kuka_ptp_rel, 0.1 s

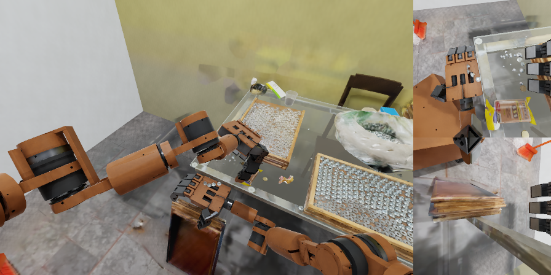R joints 140 -104 -92 16 124 62 -161, 498 41 -176, -13 -2 -99, -98 -16 13, 114, tips -130 -29 147, -226 -161 108, -202 -193 105, -176 -221 96. L joints -154 -109 -24 55 -8 -50 150, 542 -106 78, -36 42 -83, 92 30 -25, 115, tips -132 40 142, -208 171 108, -184 202 106, -152 224 100. Torso joints 469. Base. Camera 85 2 649, 74 0 -67, -1 -100 0

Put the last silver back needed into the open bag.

L: PTP_REL {A1 0.08, A2 -0.04, A3 0.03, A4 -0.19, A5 0.10, A6 0.13, A7 -0.01}
L: GRIP(114.3)
